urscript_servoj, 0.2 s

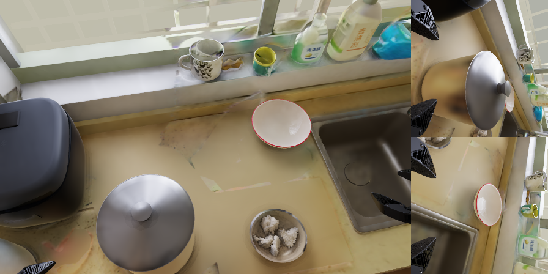R joints 4 -8 -46 -129 31 48 94, 375 -440 170, 74 33 -59, 39 -92 -2, 92. L joints 42 11 37 -150 5 31 -62, 306 252 180, 67 -58 -47, -69 -72 -10, 92. Camera 173 21 821, 52 -10 -85, -19 -98 0
servoj([0.0623, -0.1347, -0.8094, -2.2476, 0.5484, 0.8320, 1.6339]) # right
rq_move(0) # right
servoj([0.7390, 0.1922, 0.6391, -2.6165, 0.0945, 0.5353, -1.0791]) # left
rq_move(0) # left

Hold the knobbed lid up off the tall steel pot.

servoj([0.5803, 0.2158, 0.6637, -2.6896, -0.0176, 0.7288, -1.2539]) # left
